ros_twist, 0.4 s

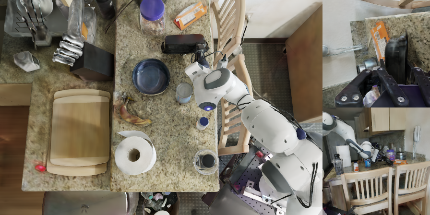R 707 -267 108, 59 -71 -39, -19 35 -92, 40. Camera 502 263 1253, 14 -17 -98, -79 -61 -1

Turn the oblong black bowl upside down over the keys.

twist: {linear: {x: -0.005, y: 0.009, z: -0.064}, angular: {x: 0.26, y: 0.31, z: -0.20}}
gripper: {position: 0.068}
